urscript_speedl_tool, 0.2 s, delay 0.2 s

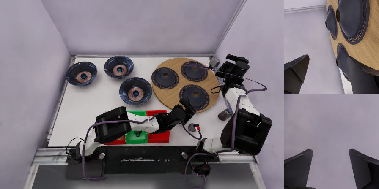R 520 584 541, 37 23 90, 12 -97 20, 70. L 242 723 371, 74 29 61, -22 96 -20, 70. Camera 856, 0 86 51, 100 0 0

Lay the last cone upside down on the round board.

speedl(in_tool([0.000, 0.000, 0.000, 0.00, 0.00, 0.00]), a=5) # right
rq_move(49) # right
speedl(in_tool([-0.003, -0.001, 0.001, 0.00, 0.00, 0.00]), a=5) # left
rq_move(50) # left
